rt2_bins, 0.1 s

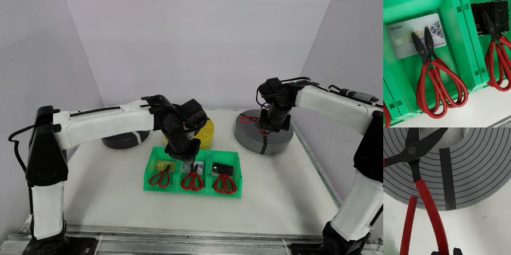R 395 -299 174, 39 -15 -91, -34 -94 1, 8. L 237 17 169, 17 -27 -95, -37 -91 19, 18. Camera -170 7 662, 76 1 -65, 2 -100 1

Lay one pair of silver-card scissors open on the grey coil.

0 133 120 127 128 128 122 255 124 129 126 132 129 132 211
